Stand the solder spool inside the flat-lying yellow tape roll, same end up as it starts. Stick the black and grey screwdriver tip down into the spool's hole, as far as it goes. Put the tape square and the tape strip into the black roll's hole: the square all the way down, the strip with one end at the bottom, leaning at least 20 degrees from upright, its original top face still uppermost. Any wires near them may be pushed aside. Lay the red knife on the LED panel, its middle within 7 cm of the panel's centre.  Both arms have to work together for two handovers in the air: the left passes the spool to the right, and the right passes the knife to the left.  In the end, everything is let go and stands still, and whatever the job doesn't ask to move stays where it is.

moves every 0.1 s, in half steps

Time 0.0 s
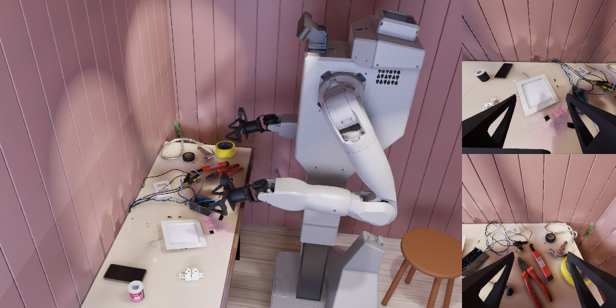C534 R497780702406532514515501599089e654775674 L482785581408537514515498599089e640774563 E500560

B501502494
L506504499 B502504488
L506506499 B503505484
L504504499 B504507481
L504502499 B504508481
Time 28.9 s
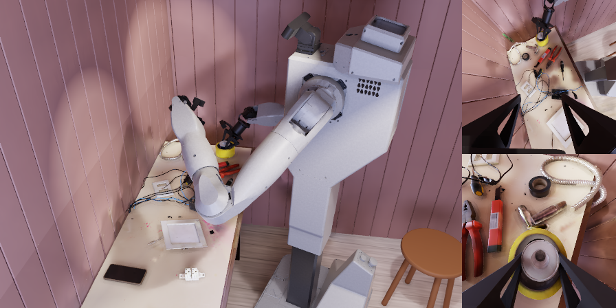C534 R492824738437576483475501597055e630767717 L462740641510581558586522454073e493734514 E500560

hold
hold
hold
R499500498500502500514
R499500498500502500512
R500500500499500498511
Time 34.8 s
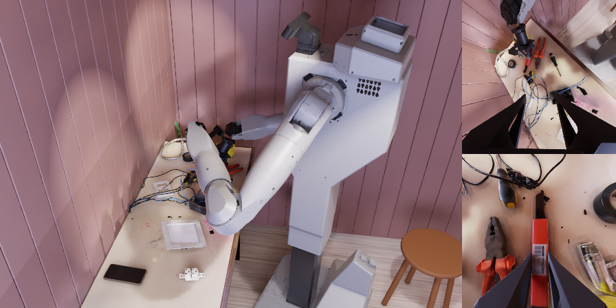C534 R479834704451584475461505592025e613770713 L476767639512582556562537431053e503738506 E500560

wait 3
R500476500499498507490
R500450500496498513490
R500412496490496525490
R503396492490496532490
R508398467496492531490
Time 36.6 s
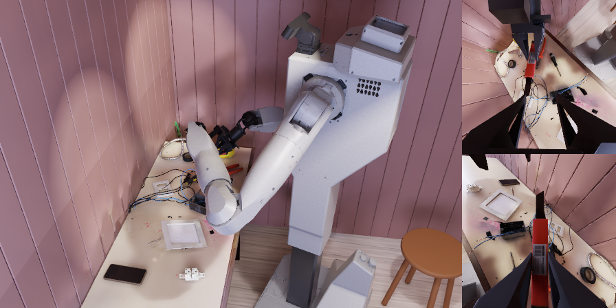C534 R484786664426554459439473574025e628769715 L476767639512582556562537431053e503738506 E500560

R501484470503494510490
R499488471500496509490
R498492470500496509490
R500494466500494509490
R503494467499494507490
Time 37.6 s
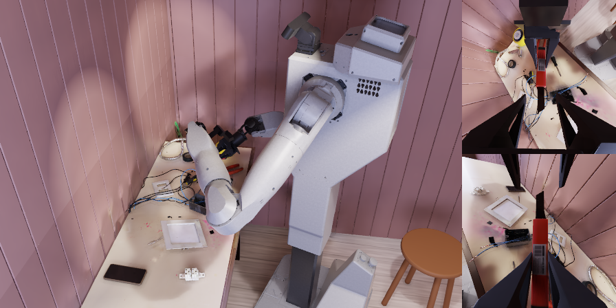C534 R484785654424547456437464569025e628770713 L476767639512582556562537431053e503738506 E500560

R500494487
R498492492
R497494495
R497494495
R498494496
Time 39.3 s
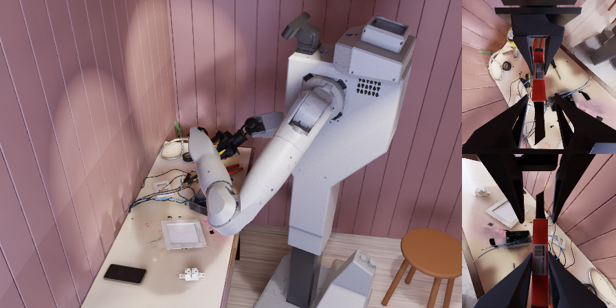C534 R484784653423546455437464569025e628770712 L479777643515583554561535429047e504743510 E500560

L500510509
L501510511
L500510509
L501502506501500502460
L499498503501500502460
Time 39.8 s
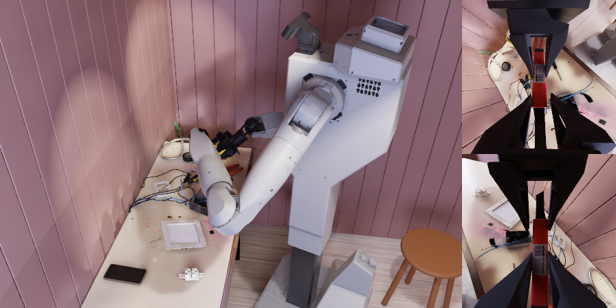C534 R484784653424546455437464569025e628770712 L479779645514583555561536430030e504744512 E500560

L498496501500500500466
L500498500500500500475
L500498500500500500475
L502498499500500500475
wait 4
R500500500500500500522
R500500500500500500522
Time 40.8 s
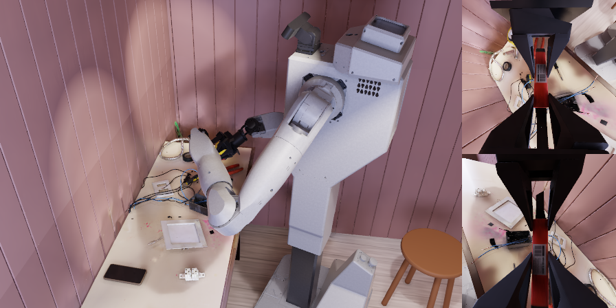C534 R484784653424546455437464569034e628770712 L479779645514583555561536430025e504744512 E500560

R500500500500500500520
hold
hold
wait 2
R515492508 L488490486
R530484518499498498500 L475480470502498499490
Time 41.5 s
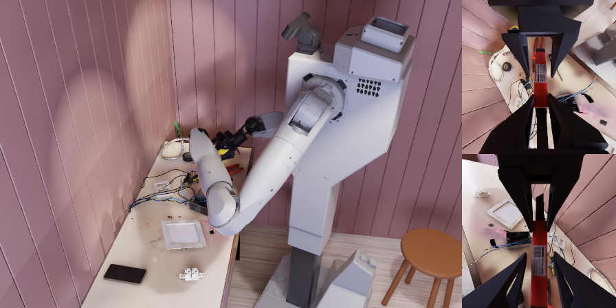C534 R484783652423546455438463569045e628770712 L479779645514582555561536430025e504744512 E500560

R546504533501494488500 L469492448507484496490
R551534546503488480500 L467510436508472498490
R533530533503492485500 L494530445503480494490
R513518520503498494500 L512528467499494494490
R507520510501496493500 L501518475504488495490
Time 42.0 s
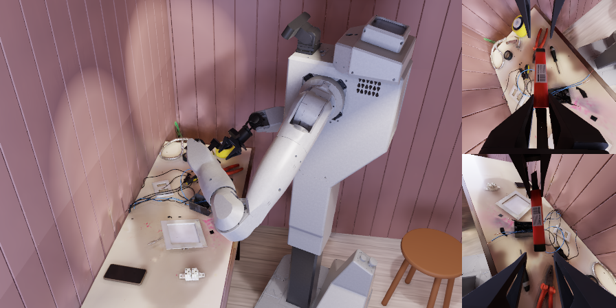C534 R492786659430552451431469565045e633765720 L474780634508579561572538441025e510738499 E500560

R506518508501496493500 L492508480508484498490
R507526514502496490500 L490518463507480496490
R506520512503496492500 L500528462504484494490
R508528516502494490500 L503534458505482493490
R506520512501496493500 L497522468504484495490
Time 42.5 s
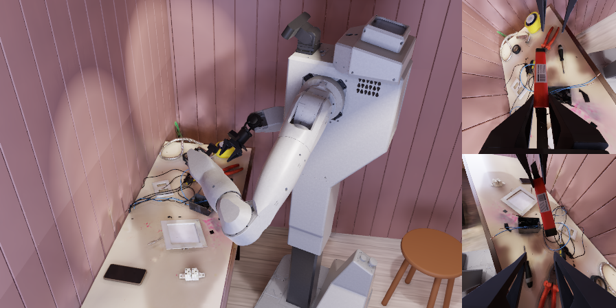C534 R494790660435556448427473562045e632764721 L470782628499573568580541457025e516735492 E500560

R507528519502496490500 L493522461505480497490
R506520512501496493500 L499522467504484495490
R508528516502494490500 L500528460506480495490
R506518512501496493500 L499524467506482495490
R507526519502496490500 L497528459506480495490
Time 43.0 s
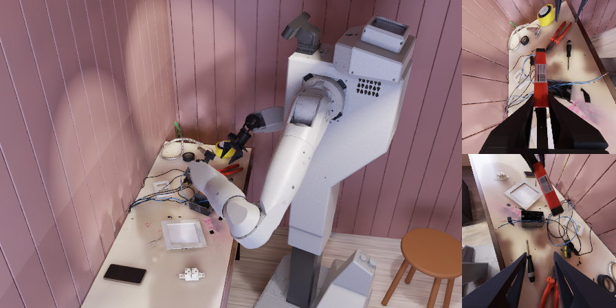C534 R495795662441560446423477559045e631763723 L468786620489569572587541474025e522731485 E500560

R506518512501498493500 L500526466504484495490
R509528518502496490500 L497530459506480495490e537492476
R508520512503496492500 L499522467506484495490e533496481
R509528518502494490500 L495528460509478495490
R505518513501496493500 L500530466506484495490
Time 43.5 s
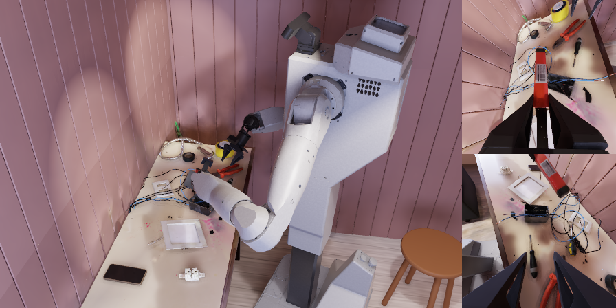C534 R497800664447564444419482556045e630762725 L466790612479564574591541491025e529729480 E500560

R507528519502496490500 L503536458507480492490
R506518512503496492500 L497522468506484495490
R509526518502494490500 L488524459509478495490
R506518515501496493500 L499526467506484495490
R508528520502496490500 L499536454508476494490
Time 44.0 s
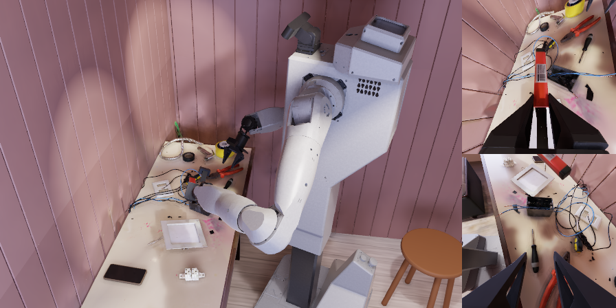C534 R498804667453567443416486553045e628761726 L463795605470560574592538507025e535727477 E500560

R511534521503494487500 L492536446512468494490
R512542523503492485500 L488542434516462492490
R509542527503492485500 L497556429514464488490
R509538527502492486500 L497554434514464488490
R508538525502492486500 L494548436515464490490
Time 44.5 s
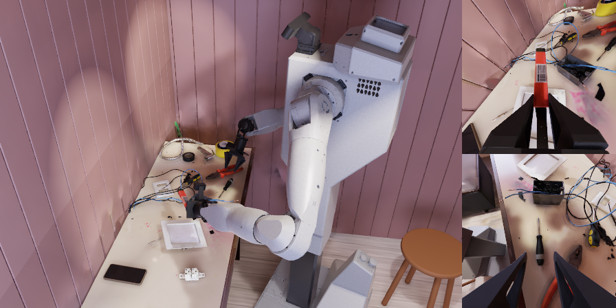C534 R501814671466573440411497546045e624760728 L460804590451553569587528540025e550731475 E500560

R506540515503492487500 L490542438514464493490e578536512
R501538506502494490500 L491538444512468494490e571536515
R496526497501496493500 L499532458511476494490
R497518495 L500532473509482495490
R497514499500498496500 L494530480505486497490
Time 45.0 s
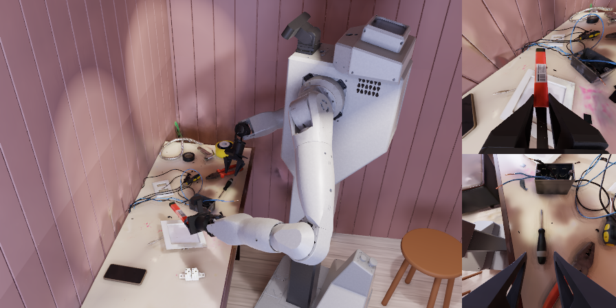C534 R502821671474575440410502543045e620761728 L458812579439549562577520560025e563738478 E500560

R501514502 L494528483504488498490
R501512502 L496522488504490500490
R500510500501498497500 L495514496504492500490
R500510500 L495512494504492498490
R500508500 L494512492504494498490
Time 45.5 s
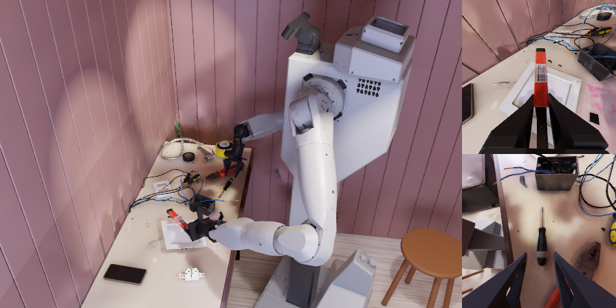C534 R501824671475576440409504542045e619761727 L458817577435549558573518566025e566742480 E500560

R501506502501498497500 L494514492503494501490
R501508502 L494514492503494501490
R501506502e498506492 L496508497
hold
hold
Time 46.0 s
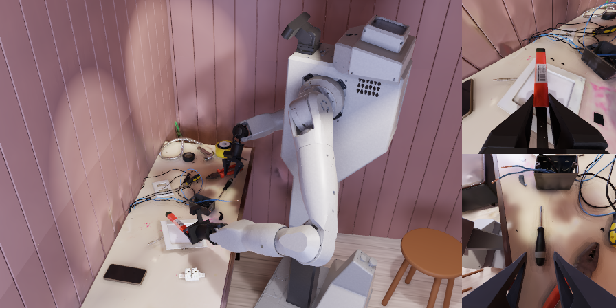C534 R501824671476576440409504541045e618762726 L457819575434548557571517568025e567743482 E500560

R504504500
R504502500
R503502501
hold
hold
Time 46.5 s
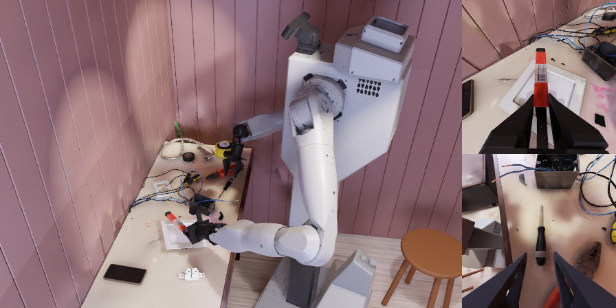C534 R501825672477577440409504541045e618762726 L457819575433548557571517568025e567744482 E500560

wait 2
R498514496 L500510500
R497526495 L498518501
R496530493499502498500 L498522501
R496522493 L496514502
R495516496 L496508502
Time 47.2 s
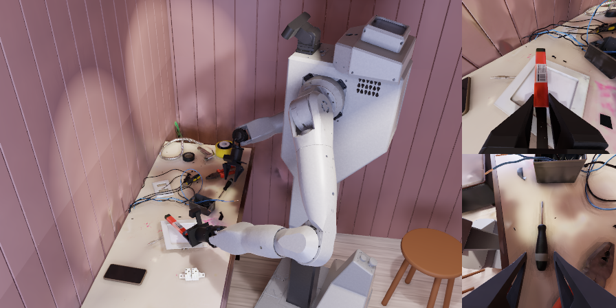C534 R501830671478577440409506541045e617764724 L456823575433548557570517569025e567745483 E500560

R495512496 L497510504
R495514496 L499512503
R496514493 L501514502
R495514494 L498512501
R495512496 L499510503
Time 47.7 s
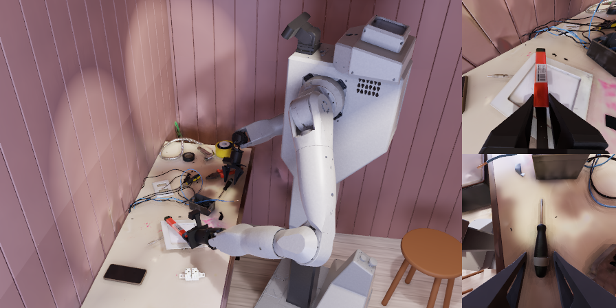C534 R501833670478576440409506541045e616765723 L456826575433548557570517569025e567747485 E500560

R496506497501500502460 L501504502500500500521
R497500499501500502460 L501500502500500500521
R497498499501500502469 L501500502500500500519
R497500499501500502478
R497500499501500502478
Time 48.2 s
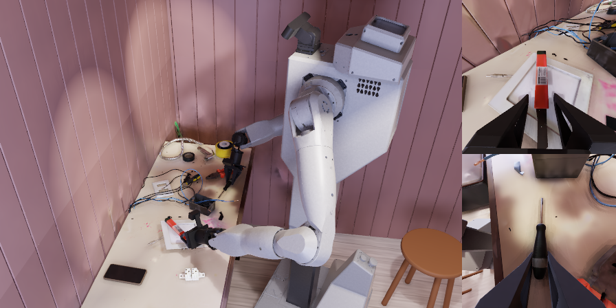C534 R500834669477577440409505541024e616765722 L456826576433548557570516569044e567748485 E500560

R498500501500500500478
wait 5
R504474507503500501490 L504490498
R507450514504498500490 L504482495
R509428522507496501490 L507480496499502498500
R507424535510496502490 L508484494
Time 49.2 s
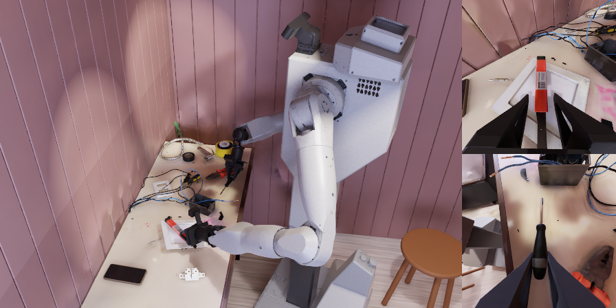C534 R502826670479578442408504539024e617762726 L456822577433547557570516569044e567747484 E500560

R503420537511496503490 L509490491
R504444525508496503490 L506492495
R503450532517492502490 L507490496498502496500
R502446544526486502490 L509486495
R498448539521488502490 L507484496
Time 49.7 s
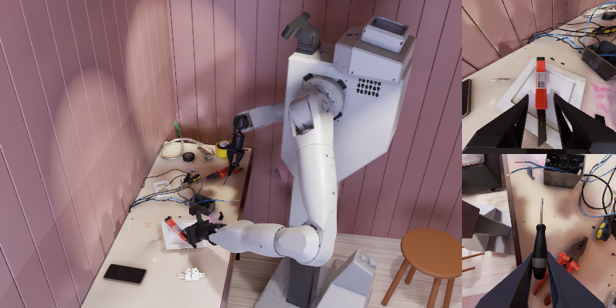C534 R504813677482585451405498532024e617755734 L457819576434548558571516568044e567744482 E500560

R487452549525488505490 L514488502495504496500
R490462550531484504490 L523490506494508492500
R495460552536482504490 L528486510492510493500
R485452555535482507490 L527486509492508493500
R487452558535482507490 L529490508494508492500
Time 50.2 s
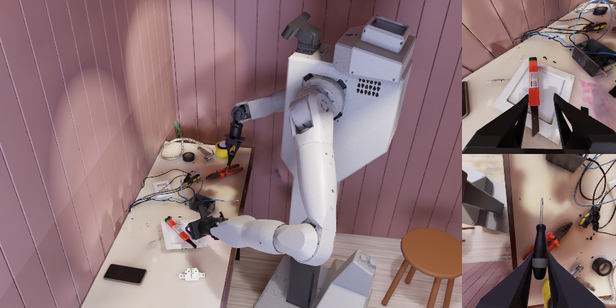C534 R502805688484595474402488516024e611747742 L462817578440555558576516563044e565739479 E500560

R486454559537482506490 L530494509494510492500
R490456555536482504490 L530502509491510491500
R489456553534482505490 L529506512491510491500
R487452554535482507490 L531508516493510490500
R490454555537482506490 L531510516493510490500
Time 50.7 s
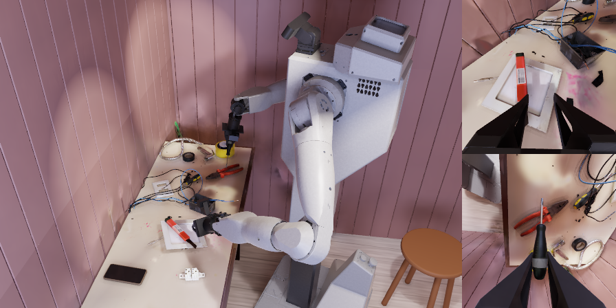C534 R500797700483598499402482497024e606739748 L468818580448562559581514557044e563736476 E500560

R491456552536482504490 L528508515492510493500
R489456553534482505490 L528506515492510493500
R490454555534482505490 L526506516492510493500
R492454554536482504490 L524504517494510492500
R492460554536482504490 L524504517494510492500
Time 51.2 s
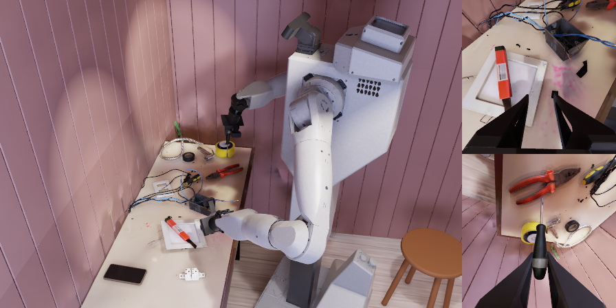C534 R498788713476593529405484473024e603730753 L477822584459571558587510548044e559735476 E500560

R490464555535482507490 L524504517492508493500
R492472558536482504490 L518510513493508495500
R495480561536482504490 L514516511495508494500
R494488562536482504490 L510520506495508494500
R494492559531486504490 L504522503494506496500
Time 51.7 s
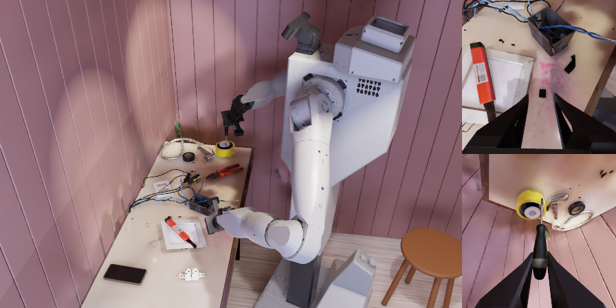C534 R496784726466579551412492453024e605726755 L483825587468576557591507542045e557736477 E500560

R497494542519492502490 L500514500495504498500
R495502534514494502490 L498510501
R496506531513494503490 L500508500499502498500
R499510530512496501490 L502510499498502496500
R502508526509496500490 L501508497
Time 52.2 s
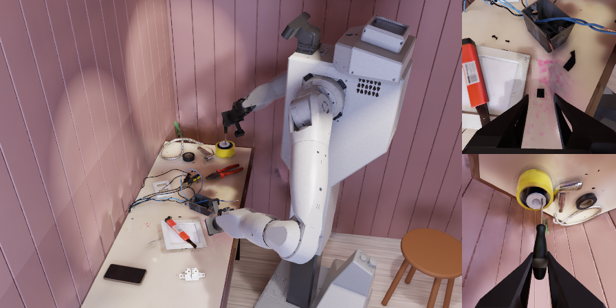C534 R494786732461572557415497447024e606725756 L484828588470577556592507540045e555737478 E500560

R499504521508496503490 L500504500497502499500
R501504520507498501490 L500504500
R501508520507498501490 L500506500
R501506520507498501490 L499506498499502498500
R502504517506498499490 L499506498
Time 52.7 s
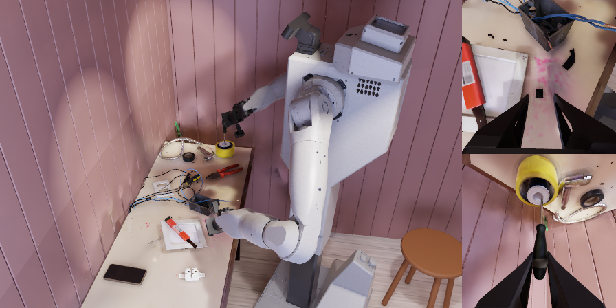C534 R494787735459568560417499444024e607725756 L484829588472578556592506538045e554737478 E500560

R504502512
R502498508
R501496506
R501496506
R500496504
R502498504
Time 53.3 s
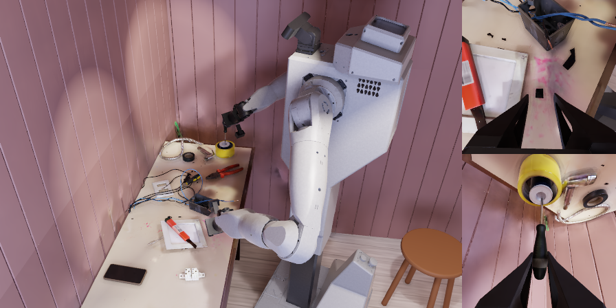C534 R494788736459568561417500444023e607725756 L484829588472578556592506538045e554737478 E500560

hold
hold
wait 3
L498502501
L496502502
L494506505
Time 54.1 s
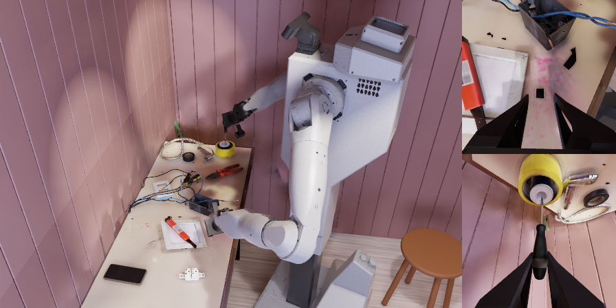C534 R494788737459568561417500444023e607725756 L483830588472578556592506538045e554738478 E500560

L491508509
L491510509
L491510509
L497512508
L498514505
